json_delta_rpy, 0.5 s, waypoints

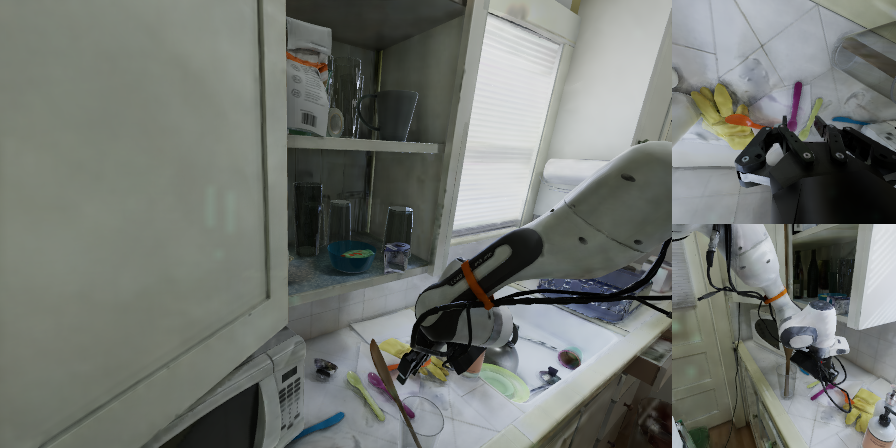R 539 -69 274, 27 10 -96, 6 99 12, 53. Camera 298 494 825, 65 -71 -27, -73 -68 5

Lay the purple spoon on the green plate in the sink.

{"arm": {"position": {"x": 18.6, "y": 10.9, "z": -73.4}, "rotation": {"roll": 1.2, "pitch": 0.3, "yaw": 1.5}}}
